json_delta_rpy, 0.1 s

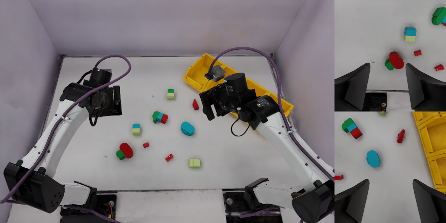R 297 -156 235, 64 34 -69, 51 -86 5, 70. L 287 221 208, 48 -1 -87, 7 -100 5, 59. Camera -149 25 952, 51 -2 -86, -2 -100 1

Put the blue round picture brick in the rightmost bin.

{"right": {"position": {"x": 3.5, "y": 11.2, "z": -23.5}, "rotation": {"roll": -3.1, "pitch": 5.1, "yaw": 3.3}, "grip": 0.73}, "left": {"position": {"x": 10.4, "y": -13.6, "z": -18.5}, "rotation": {"roll": 0.9, "pitch": 6.0, "yaw": -0.7}, "grip": 0.62}}
